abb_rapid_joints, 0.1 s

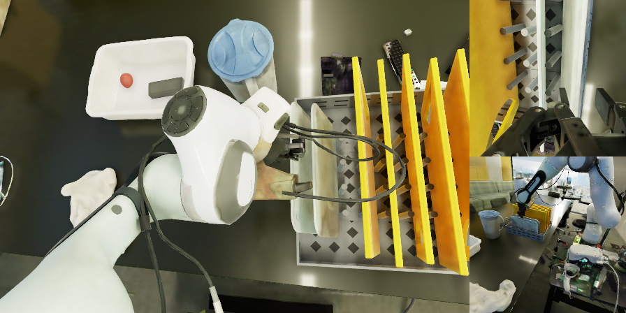R joints 21 26 -31 -115 -5 144 -5, 624 -143 257, 8 -29 -95, -2 96 -29, 35. Camera 453 -195 906, 25 24 -94, 6 -97 -24
MoveAbsJ [21.2,25.8,-31.5,-114.9,-5.4,144.3,-4.8], vmax, fine, tool0;
g_MoveTo 35.1;

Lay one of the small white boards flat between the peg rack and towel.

MoveAbsJ [22.0,24.1,-32.1,-117.6,-6.6,146.2,-4.3], vmax, fine, tool0;
g_MoveTo 35.4;
